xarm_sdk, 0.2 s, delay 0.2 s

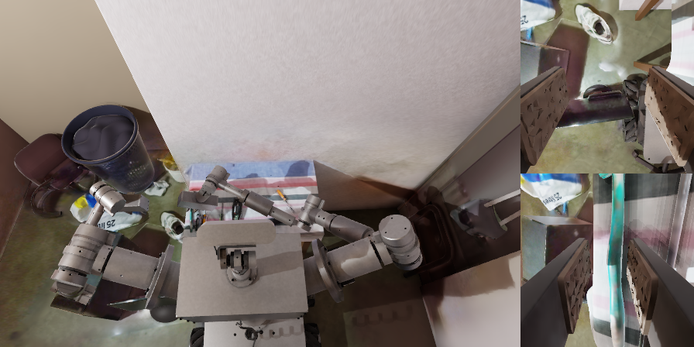R 335 255 29, 12 42 -90, 1 -91 -42, 24. L 286 443 143, 17 0 -99, -2 -100 0, 50. Camera -191 -49 1241, 50 -1 -87, -3 -100 -1
right.set_servo_cartesian([334.8, 255.0, 28.8, -154.9, -6.4, -2.5])
right.set_gripper_position(257)
left.set_servo_cartesian([285.9, 442.9, 142.9, 179.9, -9.8, -1.0])
left.set_gripper_position(545)

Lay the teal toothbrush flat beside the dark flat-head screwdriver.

right.set_servo_cartesian([353.2, 212.4, 95.6, -155.1, -6.5, -2.7])
right.set_gripper_position(259)
left.set_servo_cartesian([286.0, 442.9, 143.0, 179.9, -9.8, -0.9])
left.set_gripper_position(538)
